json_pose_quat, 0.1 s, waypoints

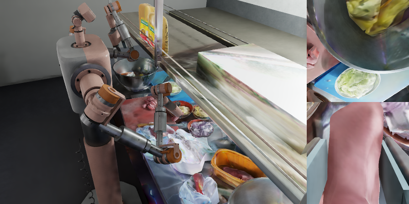R 472 -119 137, 59 14 -80, 23 -97 0, 29. L 305 453 361, 28 2 -96, 62 76 19, 78. Camera -67 -1056 962, 31 77 -56, 93 -37 0
{"right": {"position": [0.472, -0.119, 0.137], "rotation": [0.036, -0.941, -0.112, -0.317], "gripper": 0.029}, "left": {"position": [0.305, 0.453, 0.361], "rotation": [0.130, 0.344, 0.928, 0.057], "gripper": 0.078}}

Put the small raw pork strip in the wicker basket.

{"right": {"position": [0.515, -0.172, 0.148], "rotation": [0.033, -0.943, -0.113, -0.311], "gripper": 0.028}, "left": {"position": [0.305, 0.454, 0.361], "rotation": [0.129, 0.343, 0.928, 0.058]}}
